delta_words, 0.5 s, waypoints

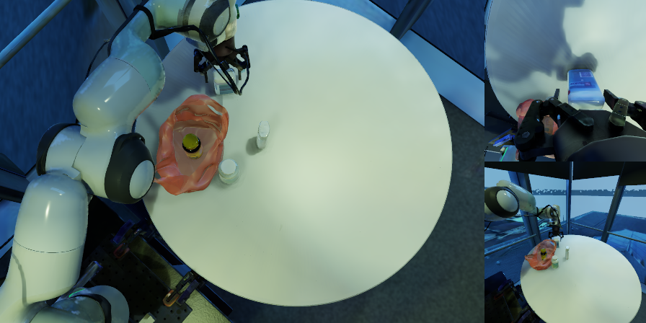R -48 1117 499, 3 93 -36, 100 0 8, 88. Camera 1182, 0 97 23, 100 0 0

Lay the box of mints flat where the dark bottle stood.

R right 2 down 13 away 1 tipaway 1 ccw 2
